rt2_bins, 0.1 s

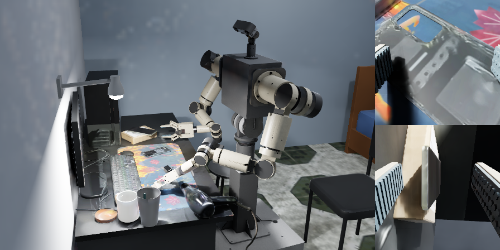R 365 -335 69, 89 -44 -10, 8 -7 99, 52. L 535 170 14, 39 -67 -64, -86 -50 0, 72. Camera 948 1674 871, -32 -88 -34, -94 34 0

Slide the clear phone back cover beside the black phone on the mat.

0 128 128 128 128 128 128 76 128 128 128 128 128 128 31
